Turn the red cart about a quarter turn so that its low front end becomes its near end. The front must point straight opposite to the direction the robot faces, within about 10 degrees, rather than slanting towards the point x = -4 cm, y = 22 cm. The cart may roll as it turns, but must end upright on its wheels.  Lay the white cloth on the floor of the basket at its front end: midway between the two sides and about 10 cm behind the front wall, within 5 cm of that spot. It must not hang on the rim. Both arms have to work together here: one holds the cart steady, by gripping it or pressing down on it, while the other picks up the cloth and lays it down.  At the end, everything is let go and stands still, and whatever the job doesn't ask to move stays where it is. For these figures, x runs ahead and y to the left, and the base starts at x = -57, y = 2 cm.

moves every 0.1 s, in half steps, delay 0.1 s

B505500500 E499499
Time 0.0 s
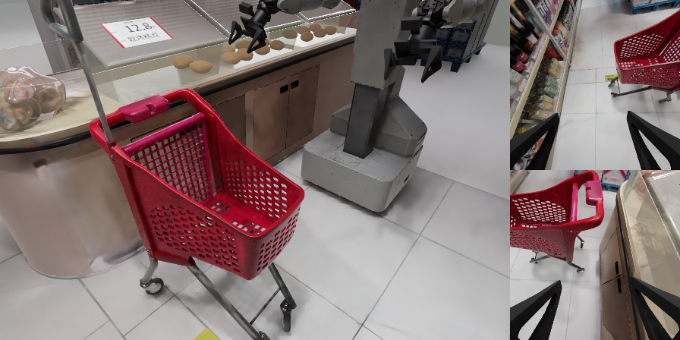C535 R483573554443562446424484563089e587540663 L594569456456561434425516564089e686540576 E500558

R497504503 B510500500
R497504503 B514500500
B518500500
B519500500
B519500500
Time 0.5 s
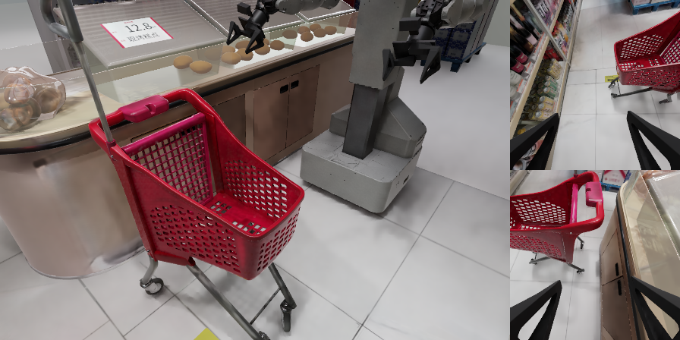C535 R481573552443562446424484563089e586540661 L592569454456561434425516564089e684540574 E500558

B519500500
B519500500
B519500500
B519500500
B519500500
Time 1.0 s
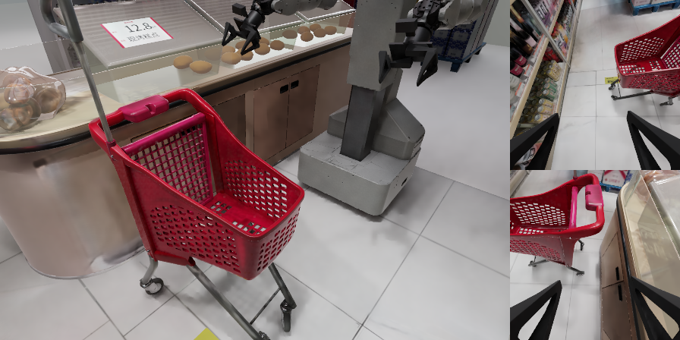C535 R477573547443562446424484563089e581540656 L588569449456561434425516564089e680540569 E500558

B520500500
B520500500
B520500500
B520500500
B519500500
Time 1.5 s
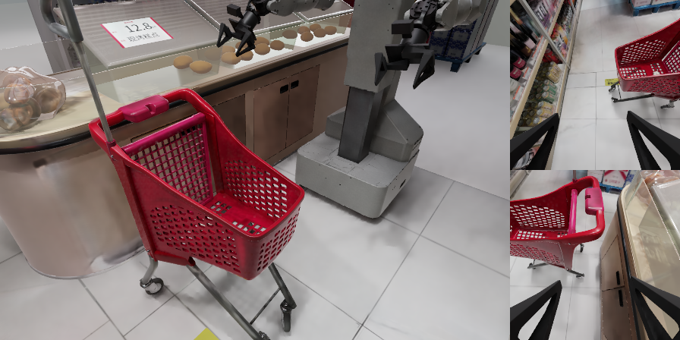C535 R473573543443562446424484563089e577540651 L584569444456561434425516564089e676540565 E500558

B519500500
B519500500
B519500500
B519500500
B519500500
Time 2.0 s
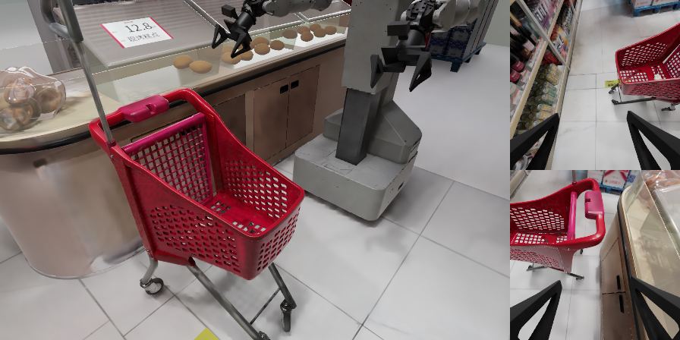C535 R469573538443562446424484563089e573540647 L580569439456561434425516564089e672540560 E500558

B519500500
B519500500
B520500500
B520500500
B520500500
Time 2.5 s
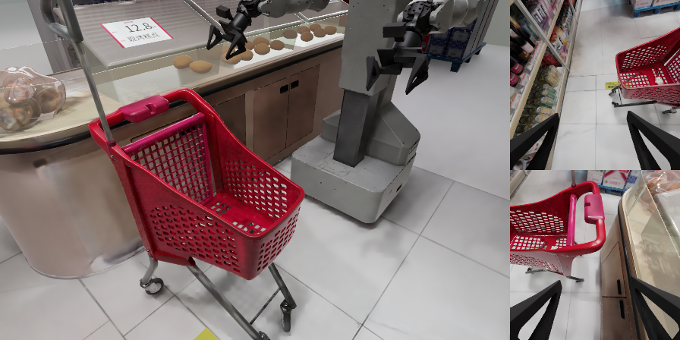C535 R465573534443562447424484563089e569540642 L576569435456561434425516564089e668540556 E500558

B520500500
B519500500
B519500500
B519500500
B519500500
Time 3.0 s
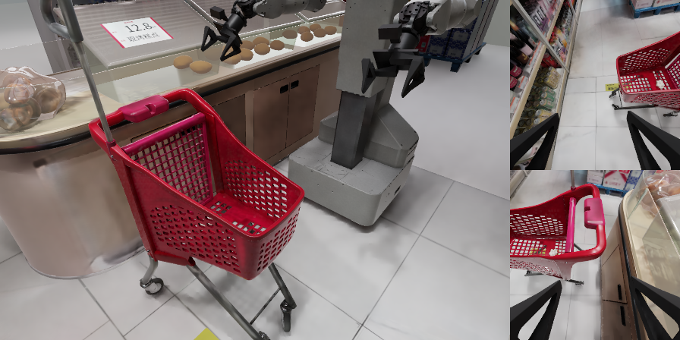C535 R461573529443562447424484563089e565540638 L572569430456561434425516564089e664540551 E500558

B519500500
B519500500
B519500500
B519500500
B515500500
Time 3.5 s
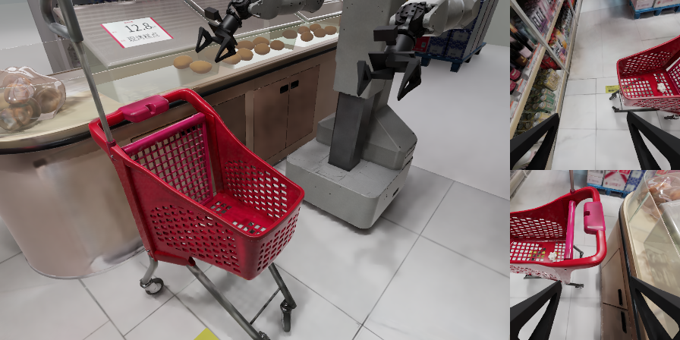C535 R457573524443562447424484563089e562540633 L568569426456561434425516564089e660540547 E500558

B510500500
B505500500
hold
hold
hold
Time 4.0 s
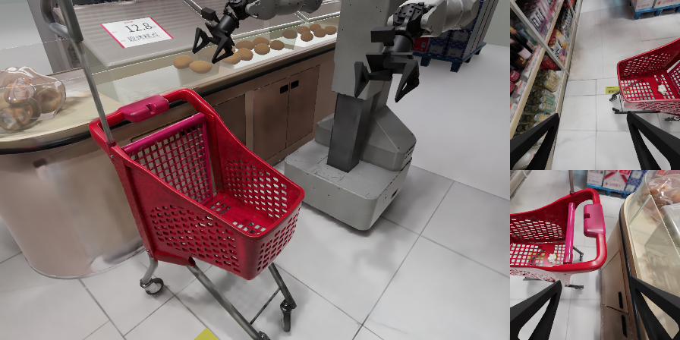C535 R455573522443562447424484563089e558540631 L566569424456561434425516564089e658540544 E500558

R502502493511490501486
R502506485524480500486
R497504481530474501493
R483492483528476505500
R482492486528478505500
R484498488528478505500
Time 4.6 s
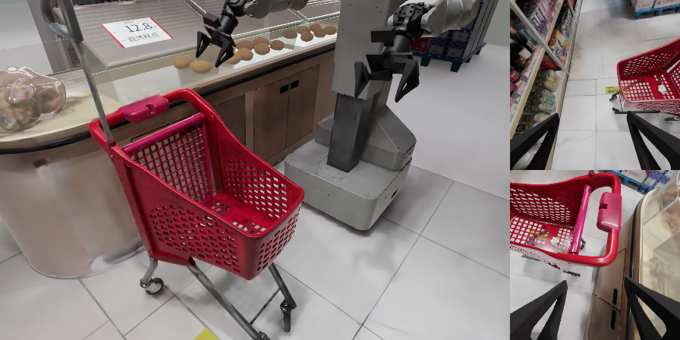C535 R457576518453574451414474543074e545538634 L566569424456561434425516564089e658540544 E500558

R490500485530476503500
R487500485530476503500
R482496486528476505500
R494502478528478502500e506506434
R516512467531472496500e482496444
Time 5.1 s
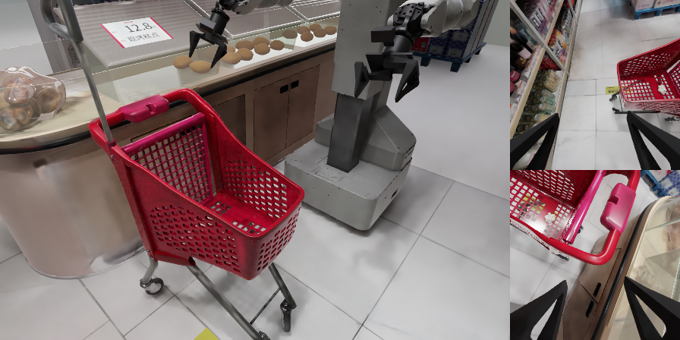C535 R453576517458582461409463520074e533534631 L566569424456561434425516564089e658540544 E500558

R511508467529474496500
R492498473525476502500
R476492484527478506500
R474496491528478505500e448474465
R478498487528478505500e462478456
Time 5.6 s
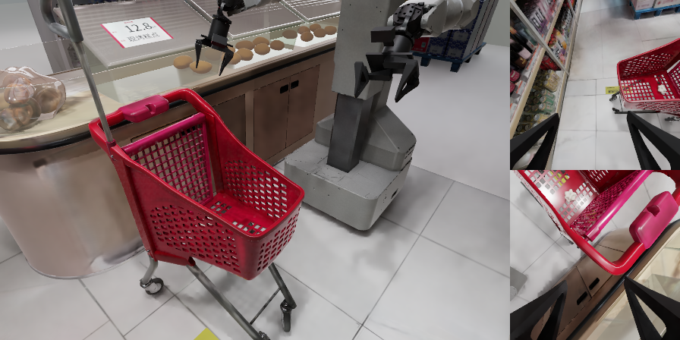C535 R459581510469592478408465484074e522530620 L566569424456561434425516564089e658540544 E500558

R490502480527478503500
R502506475527474500500
R488502481527476500500e474478449
R477498486527478503500e484482445
R484504482527478503500
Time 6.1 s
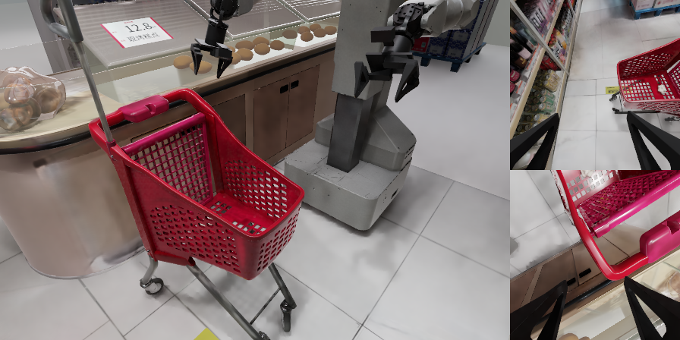C535 R457583507471596496414472457074e513524610 L566569424456561434425516564089e658540544 E500558

R497510479527476500500
R500512479527476500500
R493508483527476500500
R489506488524478500500
R488504489521482500500e497484457
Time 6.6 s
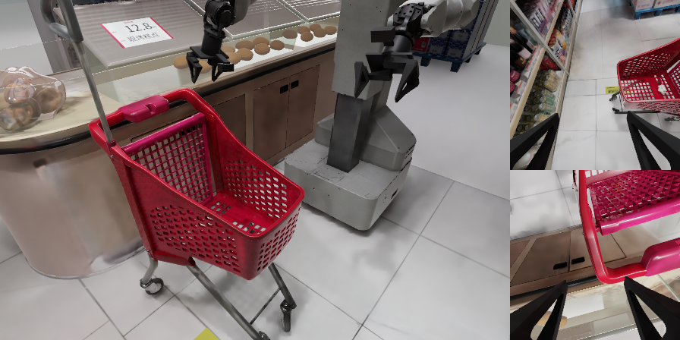C535 R456587505470595512425484436074e509519600 L566569424456561434425516564089e658540545 E500558

R493504492517486501500
R498508494517486501500
R500512497518482500500
R496510498518484500500
R496502495510492499500
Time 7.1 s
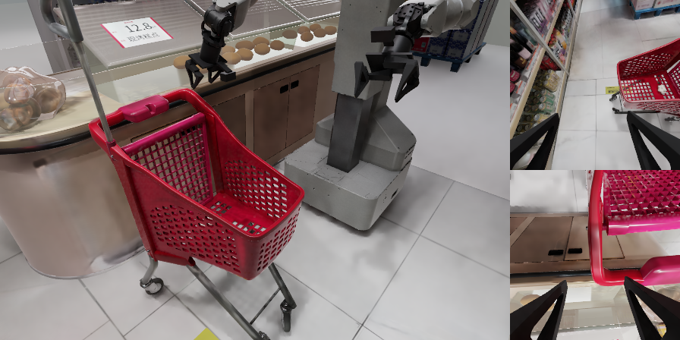C535 R454590505467591525437498422074e508516591 L566569424456561434425516564089e658540544 E500558

R498496494
R499496496
hold
hold
R488520505501500502500
R475540511
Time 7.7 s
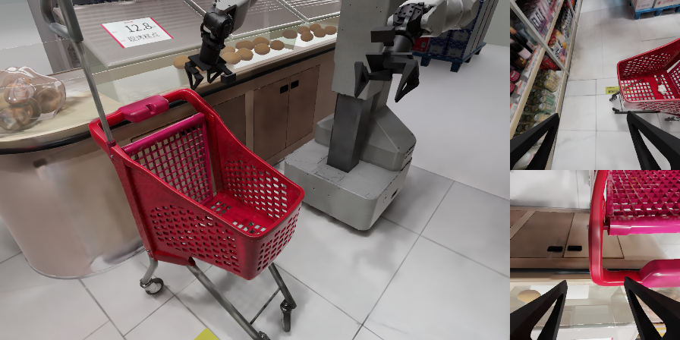C535 R453591505466590527439500421074e509515589 L566569424456561434425516564089e658540544 E500558

R473552515503500503500
R482546516
R492532509
R494524505
R493522504500498500500
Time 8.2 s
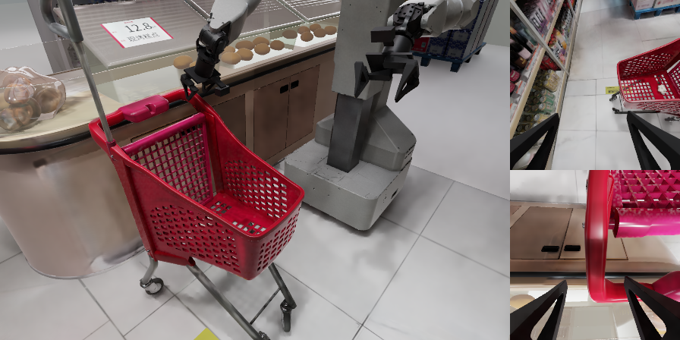C535 R448601509464589528439500421074e511515586 L566569424456561434425516564089e658540544 E500558

R494520502
R495516504
R496512501
R496512498
R496512498500500503500
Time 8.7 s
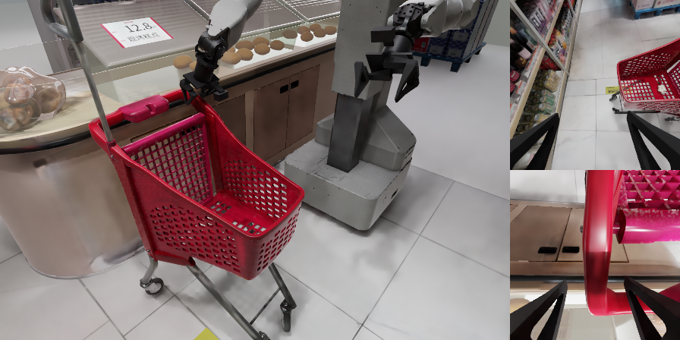C535 R446606510463589528440501420074e512515584 L566569424456561434425516564089e658540544 E500558

R497512500
R498510501
R500504500500500500460
R499500498500500500460
R500500497500500500460
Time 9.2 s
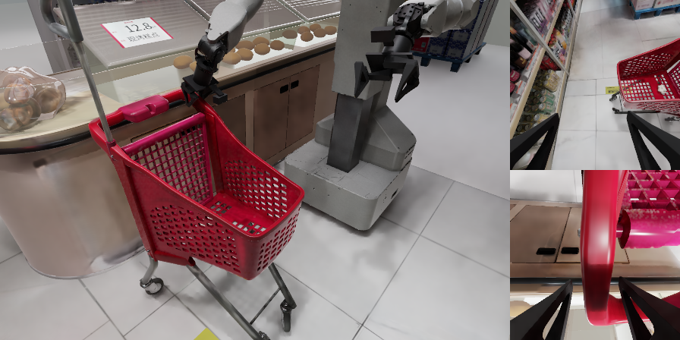C535 R446608510463588528440500420060e513515582 L566569424456561434425516564089e658540544 E500558

R500500497500500500460
R500500497500500500475
R500498497500500500476
R500498497500500500476
hold
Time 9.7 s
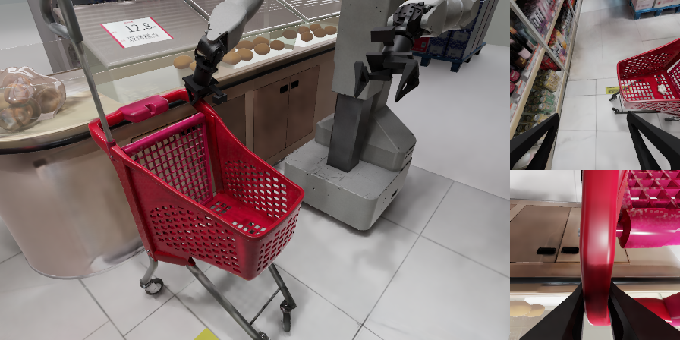C535 R445608510463588529439500420025e513515582 L566569424456561434425516564089e658540545 E500558

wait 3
R503492495499496498490 L501506507
R505486490499494498490 L499512514503500500500
R508486485500488500490 L499516520504500499500
R507484478498484501490 L500520524
R511484467498478501490 L499524530506500498500
R514484456498472501490 L498526531506500498500
R521484445500466500490 L499528533506498498500
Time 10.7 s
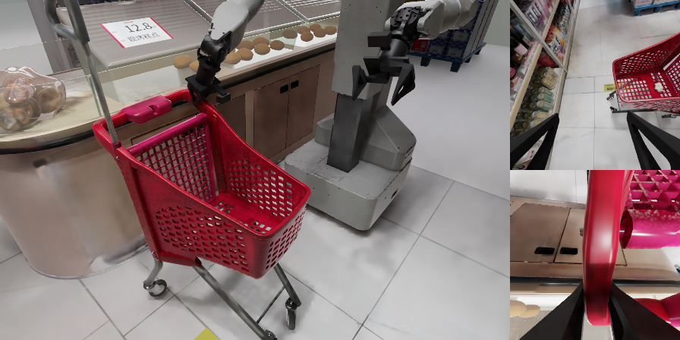C535 R447608509462589526445501416025e512516585 L566573428456563435425515565089e658540547 E500558

R527484439498462501490 L498528534506498498500
R530484437498460501490 L498532540507500499500
R531484435497462500490 L499534541509500498500
R528484438499464498490 L500538543509500498500
R525486443498466501490 L498538547509500498500
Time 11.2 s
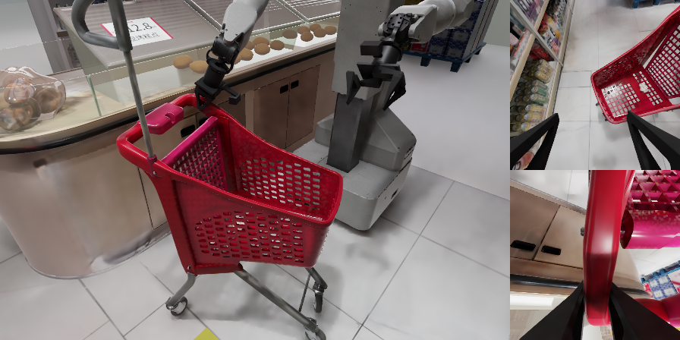C535 R454608499456589514472501404025e513517585 L565579436457566438425513565089e658540553 E500558

R522484446498468501490 L497542551509500498500
R519484449498468501490 L499546554510498496500
R516486451498468501490 L498548555510498496500
R516486451497468503490 L496548556510500496500
R517486450497468503490 L496546556510500496500
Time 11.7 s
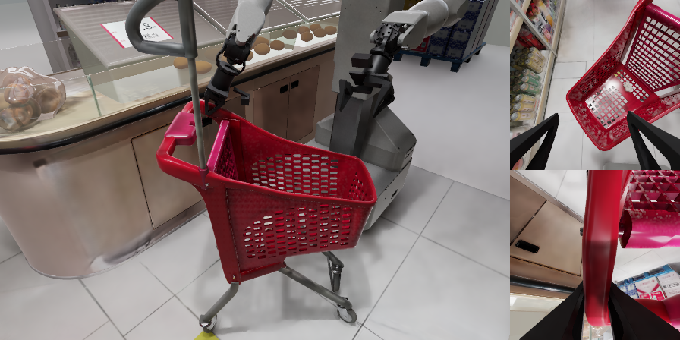C535 R460608488455589502499501400025e513516583 L565589447459572443425509566089e658540560 E500558

R520486447498466501490 L499546554510500496500
R521486445498466501490 L501546555510498496500e509496522
R525486443498466501490 L499546557510498496500e510496518
R528484444498466501490 L501546555510500496500
R526486445498466501490 L502544551510500496500
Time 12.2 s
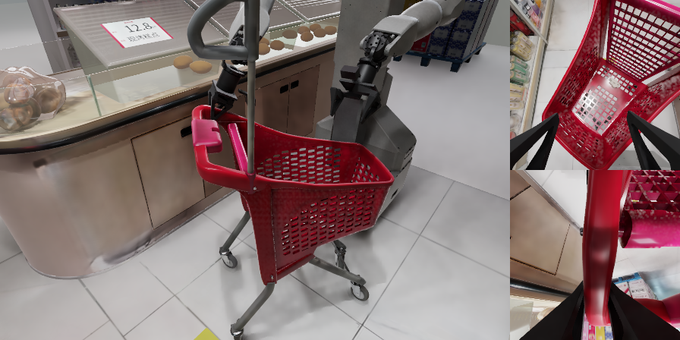C535 R465608478456589489526501403025e513515581 L563600461461577449425506566089e658540566 E500558

R523486448498466501490 L503542546507500496500
R520486447498468501490 L498538547509500498500
R520486450498468501490 L497536545509500498500
R519486452498468501490 L497532540507498499500e510498505
R519486452498468501490 L498530537506498498500e513498499
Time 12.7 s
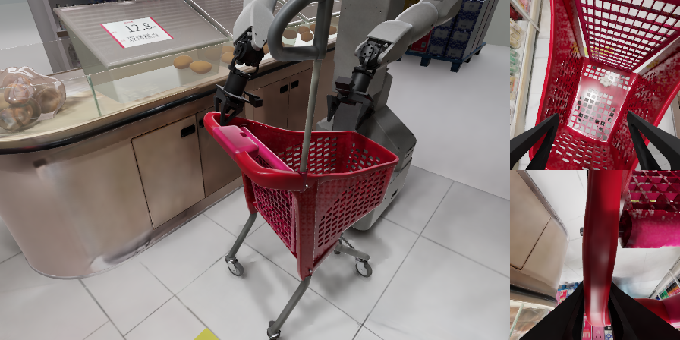C535 R472608469461589478550501413025e513513577 L564609470464581454425504566089e658539570 E500558

R519488452498470501490 L498528534506502498500
R511488467498482501490 L508518515
R509488471498484501490 L508516512
R508488469498484501490 L505516517502498499500
R505486472497486500490 L503514516e510500494
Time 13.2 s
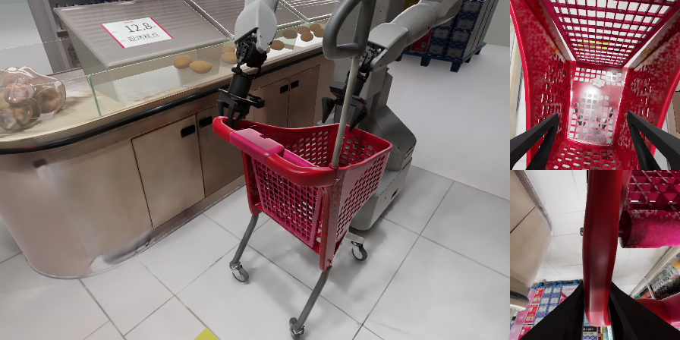C535 R477608460467590470568501427025e514510573 L562614478464583458425501566089e659539571 E500558

R503490476498488501490 L502514517504500499500e515500490
R506492479498488501490 L496512517
R506492476497490503490 L504512507
R505492482497492503490 L504508505502498499500
R504494483497494500490 L502506506
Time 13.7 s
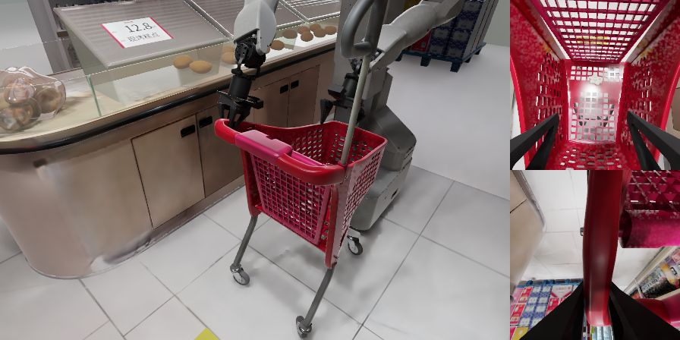C535 R478608457470589467574500433025e514509570 L562617482464584460425500566089e660539571 E500558

R502498485498494501490 L501508510e512500489
R502500485498494501490 L503512513503500497500e517500485
R504500489 L501508510
R503500495 L506504498
L505500496
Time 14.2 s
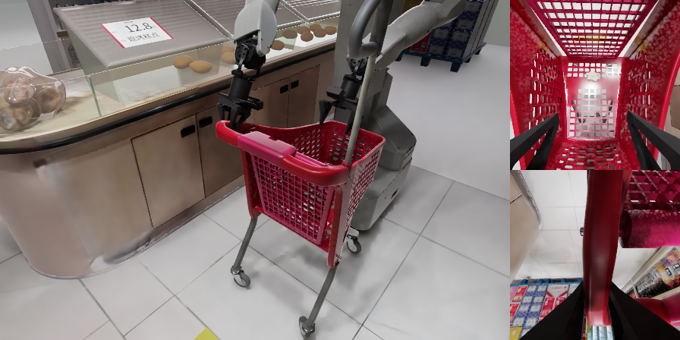C535 R479608455471589466576500435025e516508567 L562619485465585462425499566089e661539570 E500558

hold
hold
R502500499498498501507 L491526487505498496500
L480552475511498491500
L476548470509496492500
L465540467509496495500
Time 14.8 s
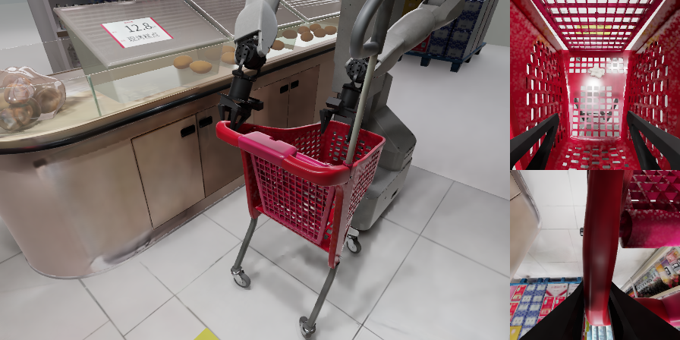C535 R479608454471589465577500436025e516508567 L563627481471589464424501565089e657540565 E500558

L462548472512496495500e444506443
L469552477513496494500e449504439
L472550471511498491500
L477556467511498491500
L476556470511496491500
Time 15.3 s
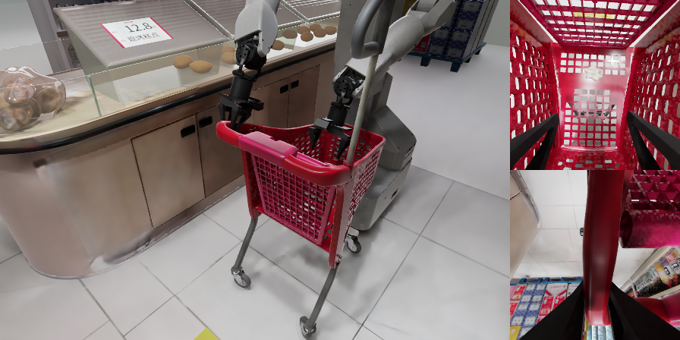C535 R479608454471589465577500436025e516508567 L556640476477594473422499563089e644540553 E500558

L475550474510496494500
L470546484510498496500e440488441
L471538488510498496500e448486444
L484524485505498496500
L488518484503498497500
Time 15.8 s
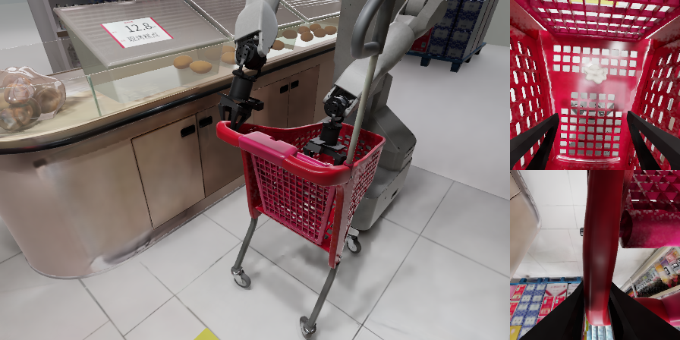C535 R479608454471589465577500436025e516508567 L553653472485597481421499561089e630538540 E500558

L486520491
L492522497506500498500
L489514496
L485508495503498500500
L486508496
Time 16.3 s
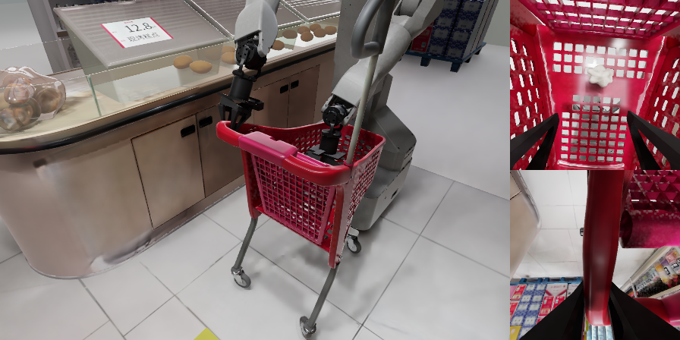C535 R479608454471589465577500436025e516508567 L554659470488598484420500560089e623536534 E500558

L486510499502500499500
L489512499503500497500e478486472
L489504496e487490477
L494496487
L496496490
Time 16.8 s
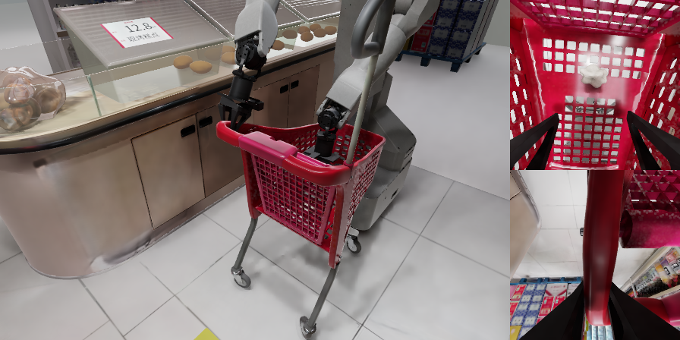C535 R479608454471589465577500436025e516508568 L551661471489598487419498559089e618533529 E500558

L499498496
L499498496
hold
L495528488495500504500
L489556478494500508500
L487548479495500504500e386452438
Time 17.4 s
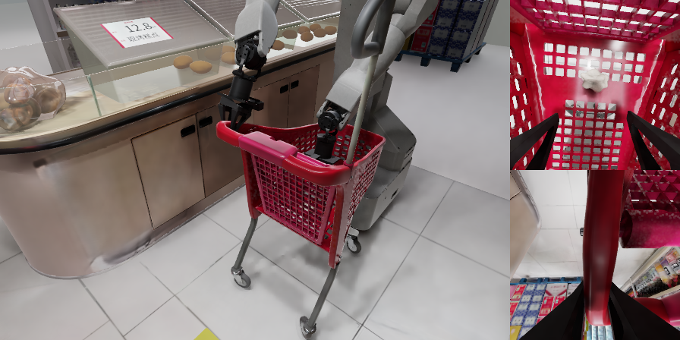C535 R480608454470589465577500436025e515509568 L551664469487598485419498558089e615532527 E500558

R503504495 L479544479492500507500e411480453
R493502498 L465530496498500507500e439500473
R499504498 L461542507498500510500
L475538508501500504500
R497502503 L497534508
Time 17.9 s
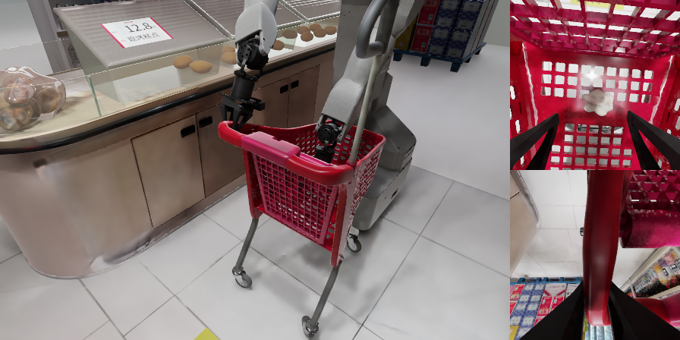C535 R481608453471589465578500437025e511514571 L547672463483596479419498559089e601530518 E500558

R495502504 L496538501500500500500
R500500506 L492542491495500504500
R498502504 L489542491
R497502503 L492538494497500503500
L492532494e510542505
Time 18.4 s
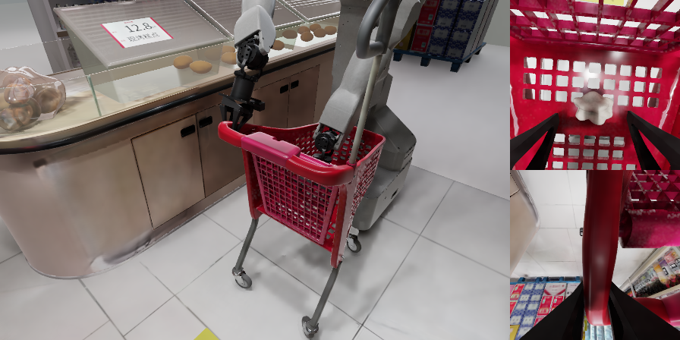C535 R480608453471589464578500437025e507521574 L546680465482596479419498559089e600537519 E500558

L492528494e511538504
R498498504 L496524495500500503500
R498498504 L503526500
R500496503 L503524500498500501500
L500524500
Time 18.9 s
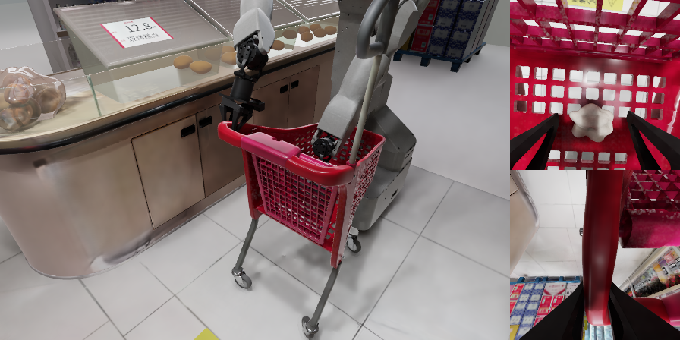C535 R480608453471588464578500437025e505525576 L544683462480595477419497559089e601543519 E500558

L498522501
L500516503500500500495
L500510503501500502495
L502508506501500502490e500502497
L505508506500500500490e495498494
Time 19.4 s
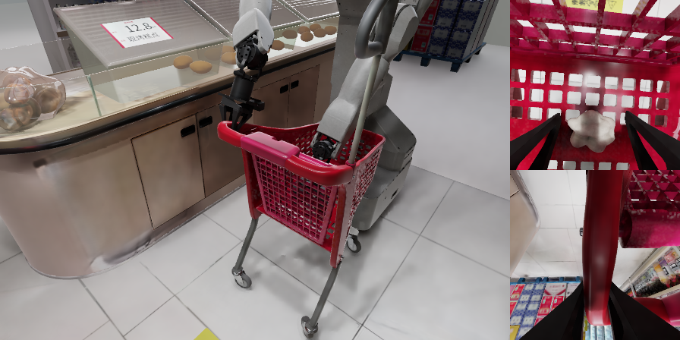C535 R480608453471589464577500437025e504528577 L543685461478595476419497559082e602547520 E500558

L501508510500500500490e496498495
L496508517503500500490e498498494
L487506522503502500490e498498494
L490506516503502500490e499498493
L500506506500500500490e502498487
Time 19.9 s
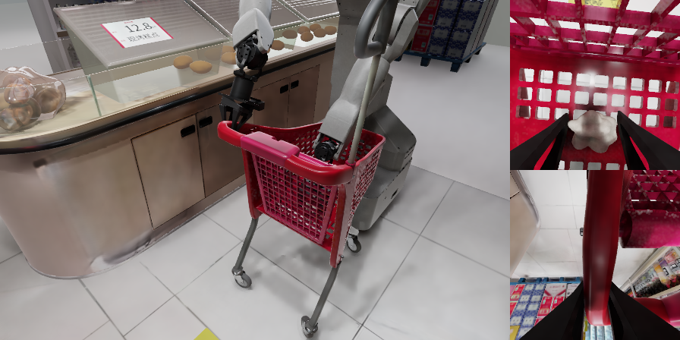C535 R480608454471589465577500437025e503528577 L545686460479595475419498558064e602547520 E500558

L506506498500500500490
L500504500500500500490e502498487
L500504500500500500490e504500489
L502504499500498500495e505500488
L503504497500500500495e505500488
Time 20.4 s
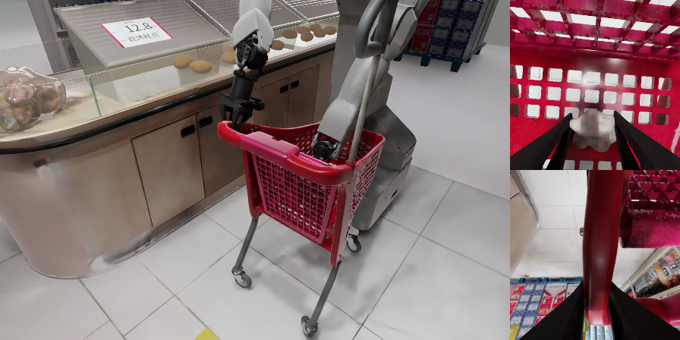C535 R480608454471589465577500437025e503528577 L544686463479595476419496559054e601547521 E500558

L505504496500500500495e504500486
L502504499500500500505e504500489
L495504504e502498490
Le504500489
L504504499
